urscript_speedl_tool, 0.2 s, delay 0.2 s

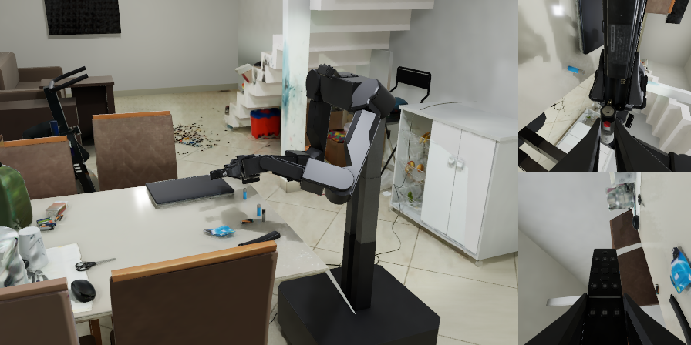R -113 645 1782, -61 -8 -79, 12 98 -19, 35. L -51 627 1734, -15 42 90, -20 -90 38, 13. Camera 813, 0 34 94, 100 0 0

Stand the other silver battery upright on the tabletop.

speedl(in_tool([0.000, 0.000, 0.000, 0.00, 0.00, 0.00]), a=5) # right
rq_move(255) # right
speedl(in_tool([-0.017, -0.023, 0.008, 0.16, 0.19, 0.19]), a=5) # left
rq_move(255) # left
